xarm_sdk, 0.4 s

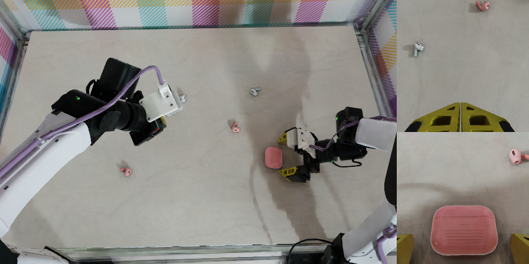R 278 -229 26, 11 82 -56, 99 -13 0, 80. L 327 84 164, 31 -46 -83, -91 -39 -12, 0. Camera -6 2 812, 42 -1 -91, -3 -100 -1
right.set_servo_cartesian([278.3, -229.5, 26.1, 179.8, -55.7, 83.0])
right.set_gripper_position(727)
left.set_servo_cartesian([327.1, 83.8, 164.0, -171.8, -32.9, -71.3])
left.set_gripper_position(0)

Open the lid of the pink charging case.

right.set_servo_cartesian([281.9, -220.4, 14.7, 180.2, -55.7, 82.6])
right.set_gripper_position(734)
left.set_servo_cartesian([327.1, 83.8, 163.8, -171.8, -32.9, -71.3])
